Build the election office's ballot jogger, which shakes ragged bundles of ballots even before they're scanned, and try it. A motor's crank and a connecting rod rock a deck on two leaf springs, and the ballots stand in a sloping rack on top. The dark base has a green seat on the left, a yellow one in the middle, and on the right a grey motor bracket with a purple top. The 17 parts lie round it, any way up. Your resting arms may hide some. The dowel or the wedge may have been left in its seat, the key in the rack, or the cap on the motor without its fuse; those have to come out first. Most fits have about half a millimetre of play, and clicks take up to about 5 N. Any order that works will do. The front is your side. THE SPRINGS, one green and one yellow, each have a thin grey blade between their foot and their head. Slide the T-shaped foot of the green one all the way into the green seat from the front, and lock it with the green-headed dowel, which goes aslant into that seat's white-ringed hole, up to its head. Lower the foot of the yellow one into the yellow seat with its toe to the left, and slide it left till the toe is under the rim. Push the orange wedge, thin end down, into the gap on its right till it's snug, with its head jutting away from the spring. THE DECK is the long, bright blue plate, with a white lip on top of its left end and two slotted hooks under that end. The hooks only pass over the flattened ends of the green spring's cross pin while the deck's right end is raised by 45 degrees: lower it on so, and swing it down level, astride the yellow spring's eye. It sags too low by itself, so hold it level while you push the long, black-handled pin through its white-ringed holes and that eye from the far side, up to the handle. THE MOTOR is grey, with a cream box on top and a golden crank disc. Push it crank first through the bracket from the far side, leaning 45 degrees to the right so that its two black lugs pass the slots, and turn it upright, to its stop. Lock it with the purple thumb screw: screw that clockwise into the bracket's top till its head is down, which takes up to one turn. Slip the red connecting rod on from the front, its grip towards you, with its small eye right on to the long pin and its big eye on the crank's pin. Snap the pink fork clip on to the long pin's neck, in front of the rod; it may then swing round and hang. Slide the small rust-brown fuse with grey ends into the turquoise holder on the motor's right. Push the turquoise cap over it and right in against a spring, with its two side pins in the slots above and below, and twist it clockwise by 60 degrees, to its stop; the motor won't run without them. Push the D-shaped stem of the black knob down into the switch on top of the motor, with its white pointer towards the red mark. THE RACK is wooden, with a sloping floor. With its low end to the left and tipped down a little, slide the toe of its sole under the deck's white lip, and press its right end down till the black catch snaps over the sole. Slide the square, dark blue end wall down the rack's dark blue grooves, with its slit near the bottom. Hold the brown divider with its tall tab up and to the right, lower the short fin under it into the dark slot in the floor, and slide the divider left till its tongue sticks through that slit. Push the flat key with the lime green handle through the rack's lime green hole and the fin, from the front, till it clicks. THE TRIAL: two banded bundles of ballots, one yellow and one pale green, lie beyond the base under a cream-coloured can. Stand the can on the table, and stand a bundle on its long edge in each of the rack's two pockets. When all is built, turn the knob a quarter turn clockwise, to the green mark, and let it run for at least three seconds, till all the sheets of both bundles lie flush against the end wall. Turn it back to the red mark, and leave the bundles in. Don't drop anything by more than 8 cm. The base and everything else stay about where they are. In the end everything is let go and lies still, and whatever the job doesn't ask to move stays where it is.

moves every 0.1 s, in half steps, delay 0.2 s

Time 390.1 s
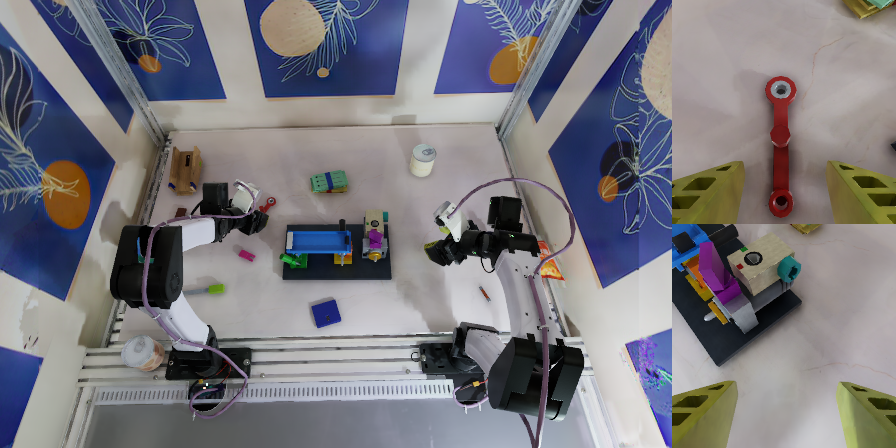C560 R554702355446569548566500575058 L438728392537572559586498449049

L503498530511496501500
L501496529511496501500
L501500529508496502500
L501500527506496501500
